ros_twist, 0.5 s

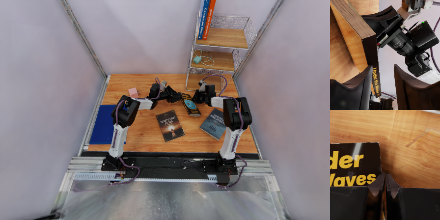R 481 -186 19, 63 48 -61, 25 -87 -43, 0. L 439 -76 114, 35 -92 -19, 5 -19 98, 28. Camera -114 11 864, 51 2 -86, 2 -100 -1

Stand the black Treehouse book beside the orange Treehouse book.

right_twist: {linear: {x: -0.004, y: -0.001, z: -0.002}, angular: {x: 0.01, y: 0.02, z: 0.02}}
right_gripper: {position: 0.000}
left_twist: {linear: {x: 0.022, y: -0.048, z: 0.018}, angular: {x: 0.00, y: 0.02, z: -0.08}}
left_gripper: {position: 0.027}
